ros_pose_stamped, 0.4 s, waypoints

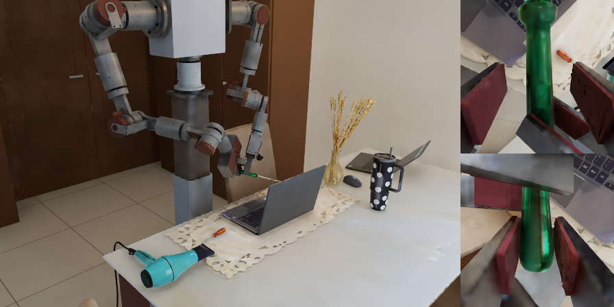R 296 5 214, -19 60 -78, 36 -69 -62, 22. L 317 33 209, 7 -43 -90, 66 -65 37, 45. Base. Camera 1423 -1159 882, -67 66 -34, 70 71 0
right_pose: {position: {x: 0.2962, y: 0.0051, z: 0.2141}, orientation: {x: -0.920, y: -0.207, z: 0.027, w: 0.332}}
right_gripper: {position: 0.0223}
left_pose: {position: {x: 0.3174, y: 0.0329, z: 0.2086}, orientation: {x: 0.908, y: 0.354, z: -0.047, w: 0.220}}
left_gripper: {position: 0.0454}
base: {forward: 0.0000, left: 0.0000, turn_left: 0.000}

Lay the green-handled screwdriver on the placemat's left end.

right_pose: {position: {x: 0.2938, y: 0.0077, z: 0.2163}, orientation: {x: -0.918, y: -0.211, z: 0.028, w: 0.335}}
right_gripper: {position: 0.0177}
left_pose: {position: {x: 0.3180, y: 0.0321, z: 0.2076}, orientation: {x: 0.908, y: 0.352, z: -0.045, w: 0.222}}
left_gripper: {position: 0.0324}
base: {forward: 0.0000, left: 0.0001, turn_left: 0.000}
